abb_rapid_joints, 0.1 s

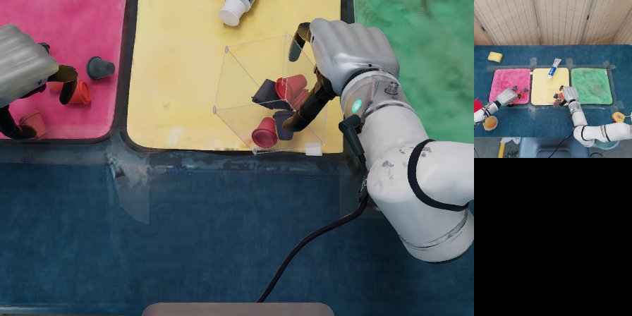R joints 64 -92 23 -108 -2 76 -48, 423 -63 114, 4 60 -80, 100 -9 -1, 82, tips -13 80 141, -19 147 150, -26 80 94, -40 82 78, -56 82 70. L joints -42 -77 -2 -66 106 48 -17, 420 224 66, -15 -34 -93, 73 -67 13, 44, tips 14 91 129, 31 128 146, 28 79 83, 42 83 73, 66 79 80. Camera -7 1 851, 43 0 -90, 0 -100 0
T_ROB_R: MoveAbsJ [63.9,-91.7,23.0,-107.6,-2.1,76.1,-47.6], vmax, fine, tool0;
T_ROB_R: g_MoveTo 81.6;
T_ROB_R: Set_thumb [-12.6,80.0,140.6];
T_ROB_R: Set_index [-19.1,146.9,150.5];
T_ROB_R: Set_middle [-26.1,80.4,93.7];
T_ROB_R: Set_ring [-39.7,82.2,78.3];
T_ROB_R: Set_little [-55.9,82.5,69.9];
T_ROB_L: MoveAbsJ [-41.9,-77.1,-1.8,-66.0,105.6,47.8,-16.9], vmax, fine, tool0;
T_ROB_L: g_MoveTo 44.1;
T_ROB_L: Set_thumb [13.5,91.3,128.6];
T_ROB_L: Set_index [31.3,127.7,146.2];
T_ROB_L: Set_middle [27.7,78.7,83.3];
T_ROB_L: Set_ring [42.1,82.9,72.7];
T_ROB_L: Set_little [66.0,78.5,79.8];

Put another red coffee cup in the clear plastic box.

T_ROB_R: MoveAbsJ [69.0,-92.5,24.2,-105.4,4.0,79.2,-51.8], vmax, fine, tool0;
T_ROB_R: g_MoveTo 69.7;
T_ROB_R: Set_thumb [-12.6,79.8,140.7];
T_ROB_R: Set_index [-19.1,146.8,150.5];
T_ROB_L: MoveAbsJ [-43.2,-75.5,-2.2,-67.7,105.5,43.3,-6.9], vmax, fine, tool0;
T_ROB_L: g_MoveTo 42.0;
